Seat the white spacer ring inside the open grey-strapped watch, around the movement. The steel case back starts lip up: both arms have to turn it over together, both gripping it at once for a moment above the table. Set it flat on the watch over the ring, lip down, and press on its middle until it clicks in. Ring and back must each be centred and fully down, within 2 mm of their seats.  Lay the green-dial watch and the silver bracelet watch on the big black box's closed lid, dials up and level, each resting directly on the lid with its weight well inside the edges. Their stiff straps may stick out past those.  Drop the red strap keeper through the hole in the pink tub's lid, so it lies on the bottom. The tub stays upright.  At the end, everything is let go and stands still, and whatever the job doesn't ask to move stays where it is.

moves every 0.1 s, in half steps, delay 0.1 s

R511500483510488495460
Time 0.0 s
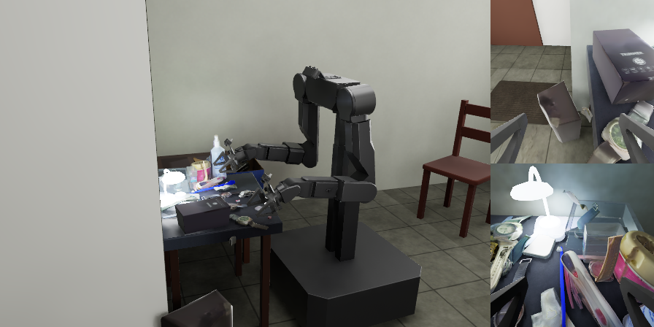C520 R467683733413538470467500595099e577680784 L508685625414539468466502594099e625679656

R521500467520478492460 L499500504
R531494445538456490460 L499500504
R538486433548440486466
R530474430554432488482 L499500504
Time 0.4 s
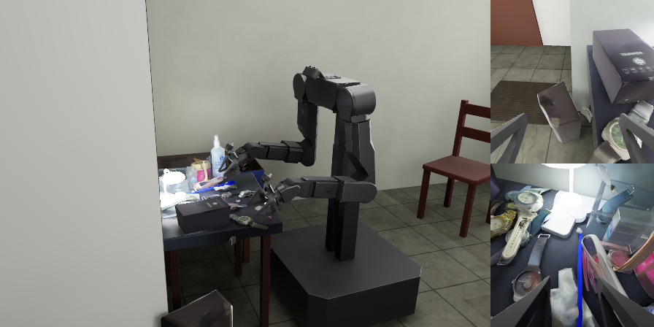C520 R475688725427556460446489583044e571678788 L508685625414539468466502594099e625679656

R529474428552432487494 L499500504
R530484426550432485500
R531498426552432481500
R527512433554434481500
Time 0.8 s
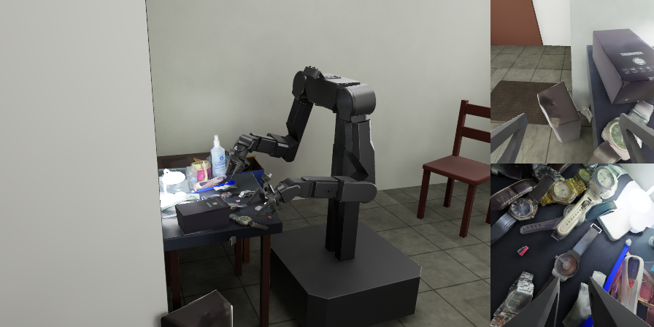C520 R484686711459581457411476538031e547672792 L508685625414539468466502594099e625679656

R526524435556434480500
R526542441556436480500e345410447
R525552439553438479500e325370438
R508558479552446487500
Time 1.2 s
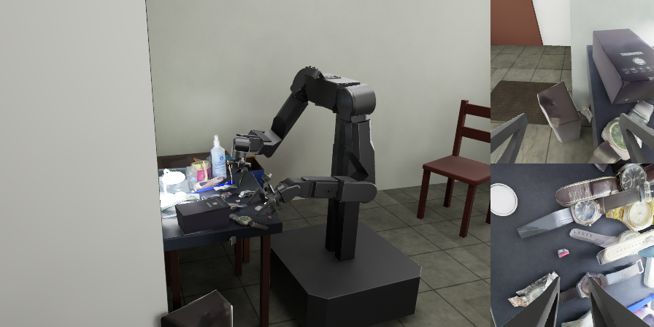C520 R494690696491597476402487483031e521660781 L508685625414539468466502594099e625679656

R483562511545462493500
R491552507525484490500e461456462
R501538496514492497500e469462474
R490512498506498502500
